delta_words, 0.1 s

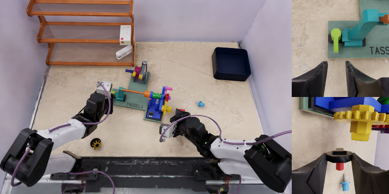R 156 910 402, -52 47 71, 2 -83 56, 39. L -168 893 467, 18 50 84, 98 -1 -21, 32. Camera 966, 1 88 48, 100 -1 0

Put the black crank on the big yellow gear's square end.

R left 3 up 26 away 11 tipaway 4 cw 2 tipleft 4 close 39 L right 0 tipaway 0 open 1
